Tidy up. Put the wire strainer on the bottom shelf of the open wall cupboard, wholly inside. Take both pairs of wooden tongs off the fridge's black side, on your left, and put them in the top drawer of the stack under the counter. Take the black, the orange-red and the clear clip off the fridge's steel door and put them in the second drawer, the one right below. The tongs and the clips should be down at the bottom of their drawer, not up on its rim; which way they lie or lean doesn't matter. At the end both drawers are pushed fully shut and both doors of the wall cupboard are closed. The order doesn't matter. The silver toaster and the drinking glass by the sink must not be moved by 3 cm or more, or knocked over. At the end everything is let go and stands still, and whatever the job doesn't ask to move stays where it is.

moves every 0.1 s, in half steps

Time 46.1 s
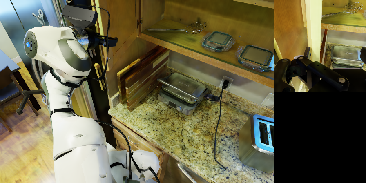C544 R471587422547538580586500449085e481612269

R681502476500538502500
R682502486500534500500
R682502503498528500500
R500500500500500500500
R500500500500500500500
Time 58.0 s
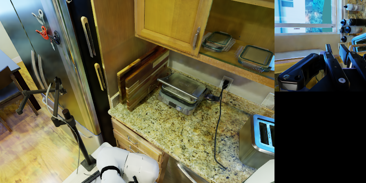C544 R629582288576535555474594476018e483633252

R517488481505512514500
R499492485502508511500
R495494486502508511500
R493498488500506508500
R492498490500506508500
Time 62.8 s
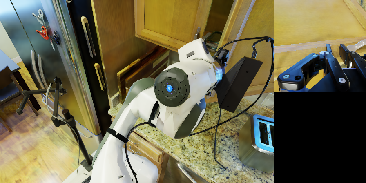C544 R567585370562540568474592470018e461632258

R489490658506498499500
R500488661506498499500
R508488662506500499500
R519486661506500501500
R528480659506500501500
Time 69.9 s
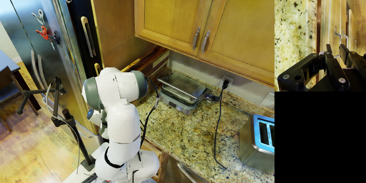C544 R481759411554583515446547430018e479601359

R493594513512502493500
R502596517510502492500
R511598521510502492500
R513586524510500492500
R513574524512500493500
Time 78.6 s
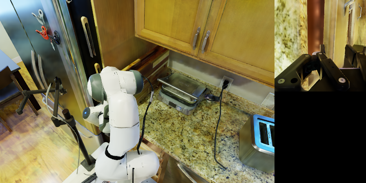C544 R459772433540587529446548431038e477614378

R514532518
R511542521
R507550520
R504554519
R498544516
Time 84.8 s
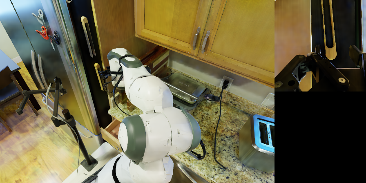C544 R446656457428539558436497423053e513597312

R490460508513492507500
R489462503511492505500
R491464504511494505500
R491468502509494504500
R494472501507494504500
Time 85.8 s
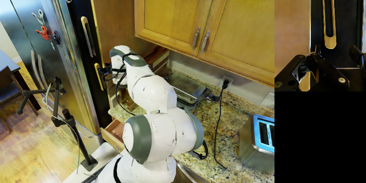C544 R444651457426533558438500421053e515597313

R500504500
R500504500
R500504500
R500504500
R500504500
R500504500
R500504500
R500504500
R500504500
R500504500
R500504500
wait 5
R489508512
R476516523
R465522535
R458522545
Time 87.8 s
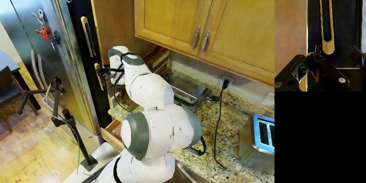C544 R441654458425534557439499421053e513596315

R461518550
R465514551
R478506542
R488500532
R496494524501502502491
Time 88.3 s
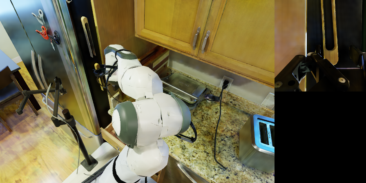C544 R436658463426536557439500421051e508594323

R500490516503502503491
R501488513503502505494
R499488512
R500490510
R499494506
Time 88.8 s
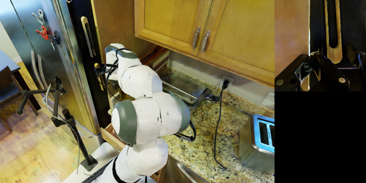C544 R436657465426534558438500421044e508594323

R499498504
hold
hold
hold
R500500498500500500491
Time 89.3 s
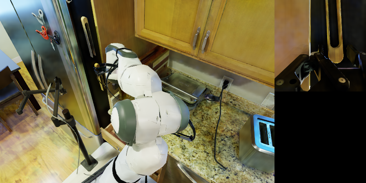C544 R436657465426534558438500421043e507594324

R500500498500500500491
R500500498500500500494
hold
hold
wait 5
R500500498500500500464
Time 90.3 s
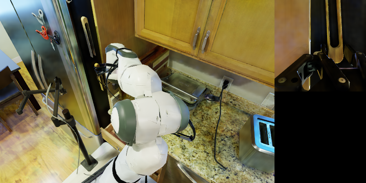C544 R436657465426534558438500421034e507594324

R500500498500500500464
R500500498500500500467
R500500498500500500474
R499500498500500500475
R499500498500500500475
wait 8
R513492487
R528484476
R551480459498500491490
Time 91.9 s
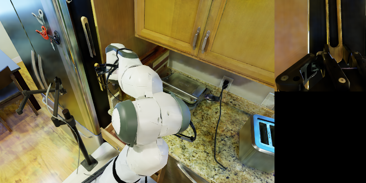C544 R436656464425534558439500421025e508595322

R573480445497502485490
R578496441492504471490
R572514439491504459490
R561546445487506441490
R551572452485508426490
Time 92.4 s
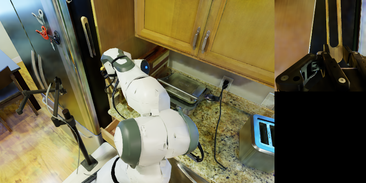C544 R447657454435552555442513420025e509596309

R544594461485512418490
R545606468484514414490
R546620470481514415490
R548628470480516419490
R545640468478518431490
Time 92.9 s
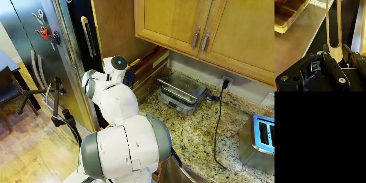C544 R452677445474582550453535419025e490595302

R542646463476520439490
R536648459476520455490
R531646458475522467490
R524642459476522482490
R519638463478524491490
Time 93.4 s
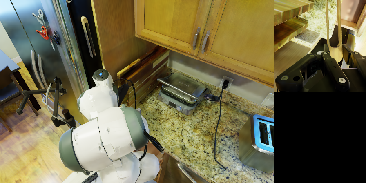C544 R457704435500593537455533417025e478594308

R512636466480524497490
R508638467481524502490
R504638468481524504490
R502636467481524504490
R499630471483522504490
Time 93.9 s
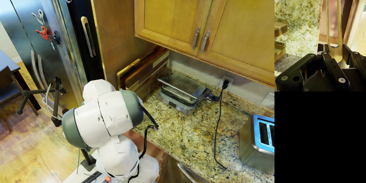C544 R459729426506597523447523419025e476593324

R496624474484520506490
R495612478484512508490
R494602482486506509490
R497596489485496511490
R498592493485488511490
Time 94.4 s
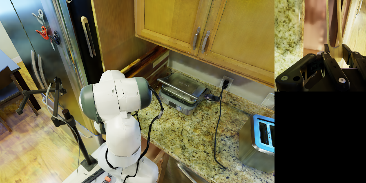C544 R461748418506599513447514416025e483595345

R505590497483476512490
R511590498483466512490
R516586504483454510490
R521582507483442510490
R522574511486438507490
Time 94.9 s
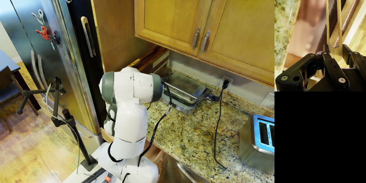C544 R464762415501600502472502404025e494602362

R523570514486438505490
R525562514490438500490e559556570
R525558516491438494490
R526552519494442490490
R526548521495442488490
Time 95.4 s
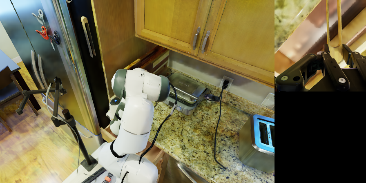C544 R468771415502600497511497401025e501609371

R526544521497444487490
R525542523497446485490
R523540522499446485490
R523540522500446484490
R525544523502448484490
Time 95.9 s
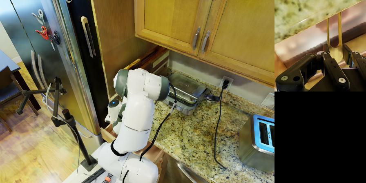C544 R471776417511599498545493411025e502614377

R527548523502450482490
R528560521507462481490
R528568519509472480490
R527574517513490480490
R523578516516502483490
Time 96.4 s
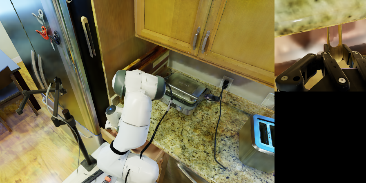C544 R476785418521598505563490423025e499619383

R519574517518510486490
R519570517517512488490
R515552516514510491490
R511536515510508494490
R509522514507508496490
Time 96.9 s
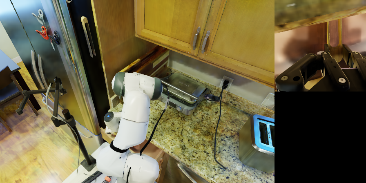C544 R477793419527596510561491421025e498626389

R509514513507506498490
R508512510507506498514
R508512508507506498514
R507510506504506499514
R503508503502504499508
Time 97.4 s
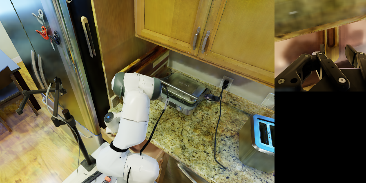C544 R478794420528595511559492420039e497627390

R501506502
hold
hold
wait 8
R498474493
R492452490
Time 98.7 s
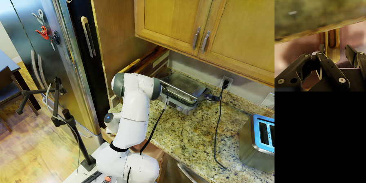C544 R478795421528595512559493419039e497627390

R487420485
R484394480
R484374480497496497500
R486366480497494497500
R490364483495490495500
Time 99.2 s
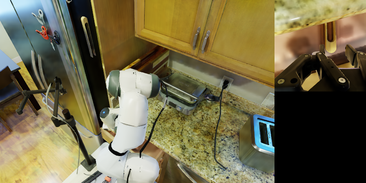C544 R474780420529595512559492419039e493616380

R492366484494490492500
R497366489492488490500
R500366492493486488500
R503366497493486486500
R502364499491486486500
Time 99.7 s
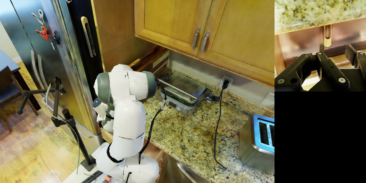C544 R470758422533594510563486424039e487602362

R504362501491486486513
R503362503493488488513
R503356505494492492510
R503354505493496494500
R502338511493504502500
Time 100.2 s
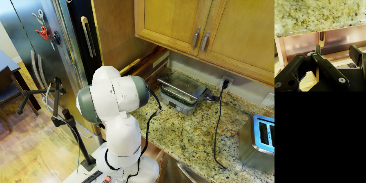C544 R468734424538592507564479426052e480594340

R494324517495512511500
R491312522497524522500
R488308524498534533500
R488310526498542541500
R485314527499548547500
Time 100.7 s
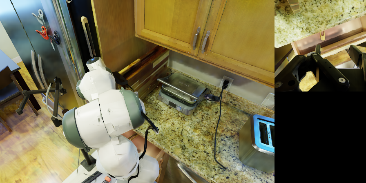C544 R468701429525597500548488413052e476592321

R483318529498550551500
R480320530498550553500
R478320534500552553500
R477320536500554553500
R474322539501554556500
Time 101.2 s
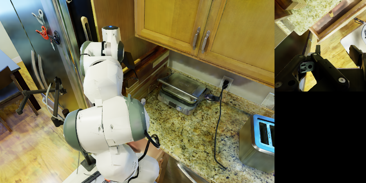C544 R466667435494600498517499401052e478592316

R472324539501554556500
R468328540505550557500
R466330539507548557500
R460336540511544558500
R458338537512542561500
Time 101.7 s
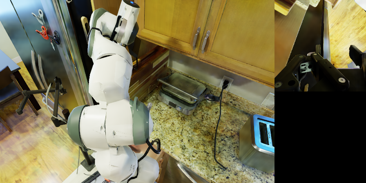C544 R460636442462592511483505402052e480592316

R457344533515538559500
R456348530517536560500
R454354530519534558500
R455356534523534559500
R454362536525534557500
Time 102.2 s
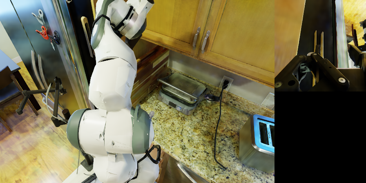C544 R452609447437571530460504408052e481593311

R454366536527534558500
R455374532528534556500
R458380529526534554500
R466402521522528546500
R475424517518524537500
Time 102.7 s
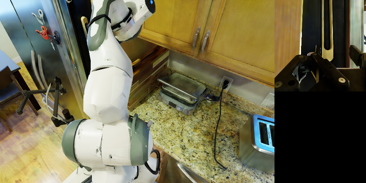C544 R443585452426543551444501417052e480594305

R487456513512516526500
R497480512507512514500
R502492511504508509500
R504496509504506507500
R504496509505506505500
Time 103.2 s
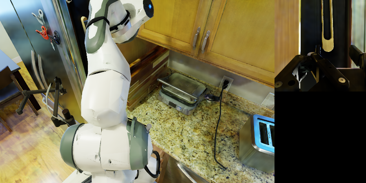C544 R441582453425536556440499420052e479595303

R504496509505506505500
R502496507503504503500
hold
hold
hold
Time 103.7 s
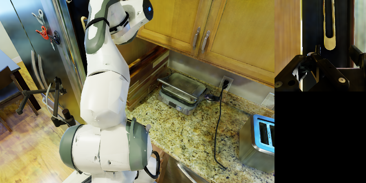C544 R441581454426534558438499421052e479595302

hold
hold
R488508514
R475516525
R465520535
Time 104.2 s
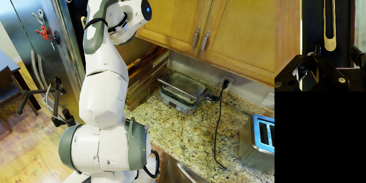C544 R440582455426534558438499422052e478595303

R459524542
R461520542
R464516541
R476508531
R484498523
